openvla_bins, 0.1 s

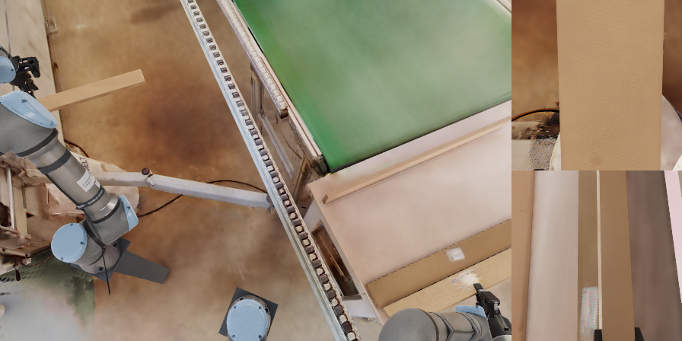R 774 413 1050, 8 -62 78, 19 78 60, 20. L -909 -304 1256, -2 42 91, 40 83 -38, 88. Camera 1187, 0 -41 -91

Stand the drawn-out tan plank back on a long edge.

128 128 128 128 128 128 0 128 128 128 128 128 128 255
